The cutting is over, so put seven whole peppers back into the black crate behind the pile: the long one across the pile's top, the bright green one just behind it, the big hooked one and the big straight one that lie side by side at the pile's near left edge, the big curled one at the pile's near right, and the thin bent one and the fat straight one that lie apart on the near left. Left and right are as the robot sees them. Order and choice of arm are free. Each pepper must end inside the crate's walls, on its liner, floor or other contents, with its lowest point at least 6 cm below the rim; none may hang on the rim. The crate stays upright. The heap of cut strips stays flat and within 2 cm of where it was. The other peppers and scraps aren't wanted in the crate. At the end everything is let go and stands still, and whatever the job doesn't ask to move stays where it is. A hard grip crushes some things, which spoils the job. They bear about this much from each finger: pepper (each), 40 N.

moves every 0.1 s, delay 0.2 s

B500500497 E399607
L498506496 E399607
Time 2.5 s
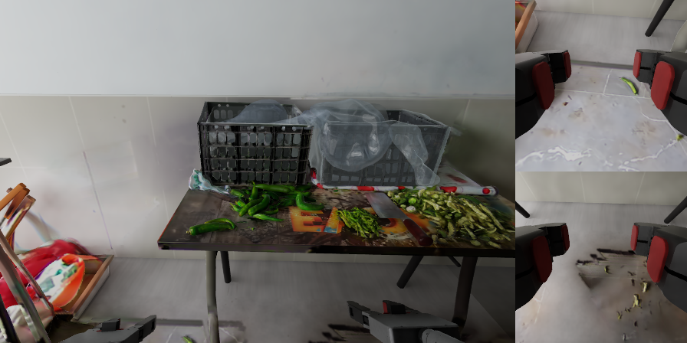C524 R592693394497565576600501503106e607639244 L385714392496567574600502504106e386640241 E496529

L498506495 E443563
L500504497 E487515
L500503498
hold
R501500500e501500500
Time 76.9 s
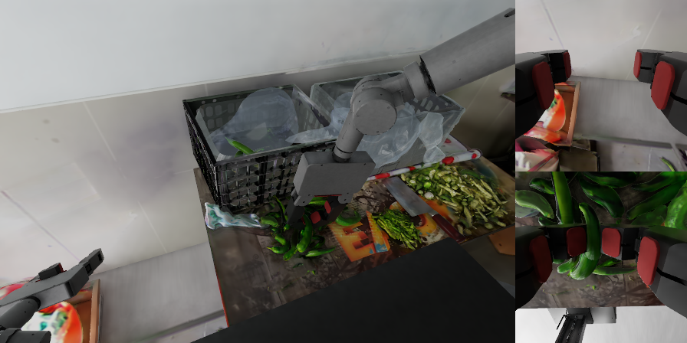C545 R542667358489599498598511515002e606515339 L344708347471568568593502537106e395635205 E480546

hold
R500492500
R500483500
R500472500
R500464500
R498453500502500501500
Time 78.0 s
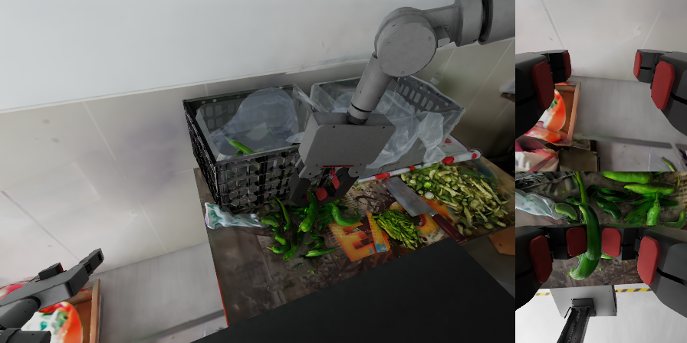C545 R541632358486599503598513515002e614502326 L344708347471568568593502537106e395635205 E480546

R494439506505501503500
R491441510505501503500
R485451525506500503500e488485485
R479461537506500503500e478488492
R476478547504501503500
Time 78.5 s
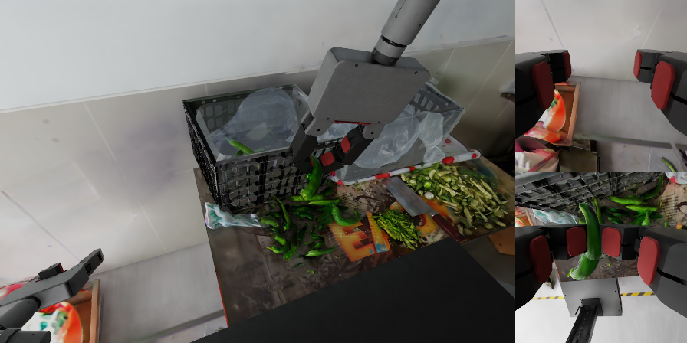C545 R536602363481597513597518515002e615494317 L344708347472568568593502537106e395635205 E480546

R475491552504501503500
R475500553503500502500e464507517
R475503554503500502500e459509517
R472504553503501502500
R474505553504501502500
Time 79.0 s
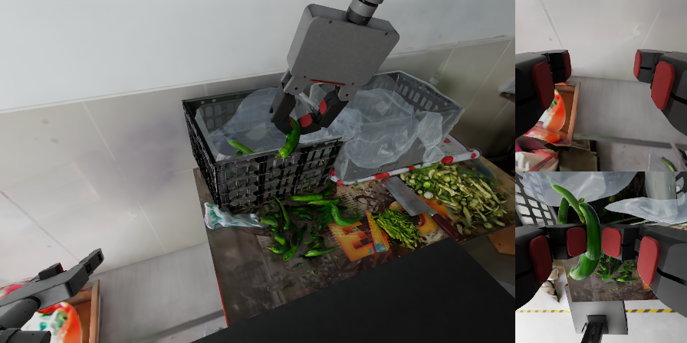C545 R524596391476595521597521515002e600495322 L344708347471568568593502537106e395635205 E480546

R477520547
R480534542e457531522
R487548525497500498500e462531519
R493554510496500497500
R497548503496500498500
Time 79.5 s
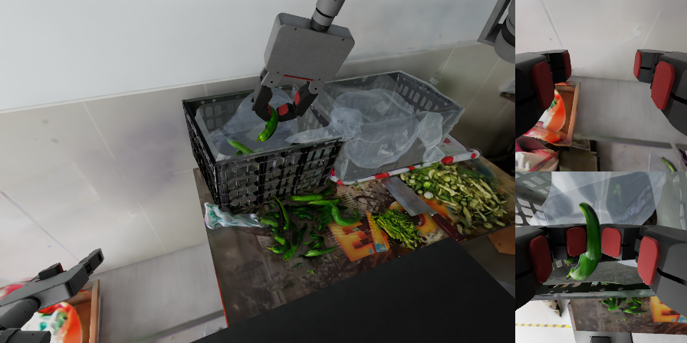C545 R514608416475594524597522513002e582507332 L344709347471568568593502537106e395635205 E480546

R499540501497500499500
R500528501
R499518501499500499500e492508502
R500513501e493506501
R499512499
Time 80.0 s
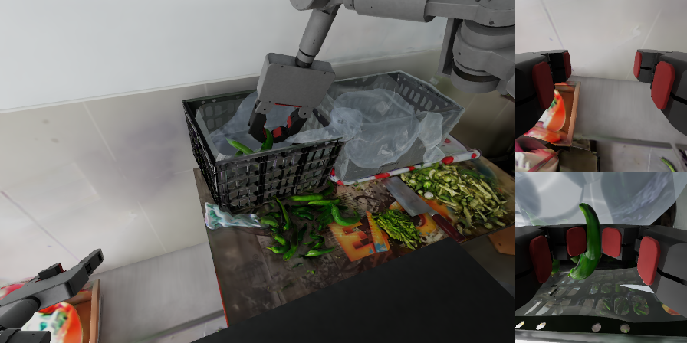C545 R513627415478596519597520513002e575517338 L344709347471568568593502537106e395635205 E480546

R499511499
R499510500
R500506500
hold
hold
